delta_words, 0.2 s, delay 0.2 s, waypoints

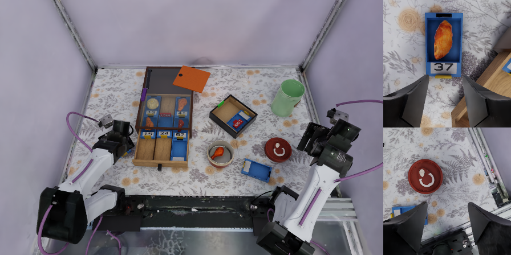R 412 750 343, 30 72 63, 90 0 -43, 64. L -323 892 415, -36 75 55, 83 0 55, 53. Camera 966, -2 87 49, 100 2 0

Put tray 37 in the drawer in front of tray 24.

R right 0 tipaway 0 open 1 L left 1 down 9 near 9 tipnear 1 open 1
